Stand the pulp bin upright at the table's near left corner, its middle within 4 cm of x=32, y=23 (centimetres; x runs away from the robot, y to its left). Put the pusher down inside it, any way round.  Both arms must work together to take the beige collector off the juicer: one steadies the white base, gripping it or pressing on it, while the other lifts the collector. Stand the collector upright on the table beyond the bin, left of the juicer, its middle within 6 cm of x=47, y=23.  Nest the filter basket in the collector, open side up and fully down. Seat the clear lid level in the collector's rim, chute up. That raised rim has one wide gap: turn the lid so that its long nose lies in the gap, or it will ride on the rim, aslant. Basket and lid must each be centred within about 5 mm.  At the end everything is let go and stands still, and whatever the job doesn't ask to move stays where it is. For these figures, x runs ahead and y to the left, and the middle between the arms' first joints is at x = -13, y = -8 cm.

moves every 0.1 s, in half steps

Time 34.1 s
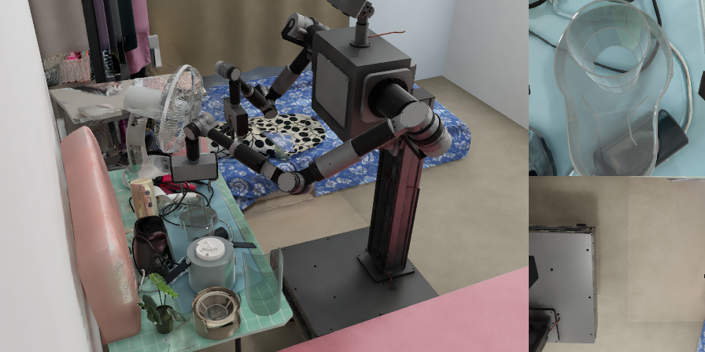C535 R472804737500600500462500592082e504793789 L440803658496596529599499516081e518744589

hold
hold
L496522505506500496500
L492546510511498493500
L494562515511496493500
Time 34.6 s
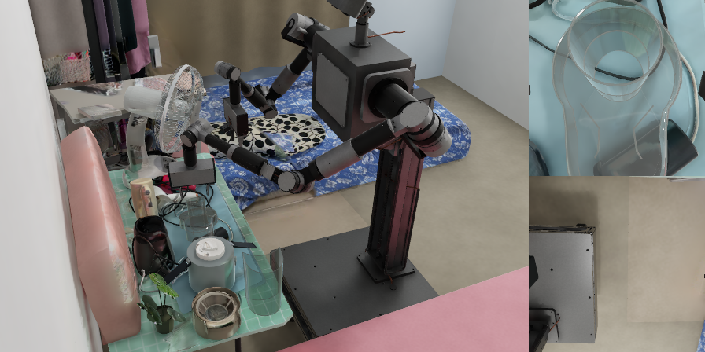C535 R472804737500600500462500592082e504793789 L438809659498594533599496517081e518745591

L494572521510496495500
L499562521
L503552520
L503540516
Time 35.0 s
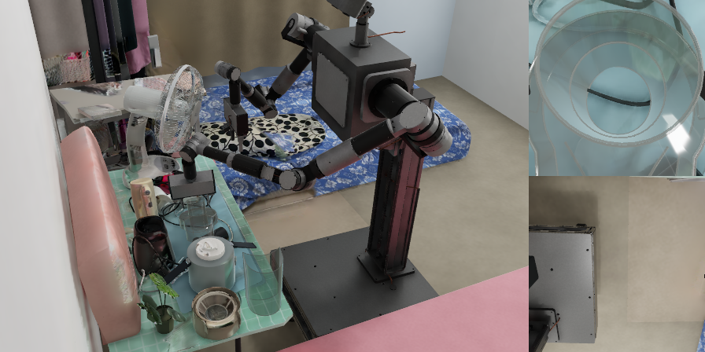C535 R472804737500600500462500592082e504793789 L438822663499593537598494518081e519747596

L501528513
L500514506
L501504503
L499500502500500500468
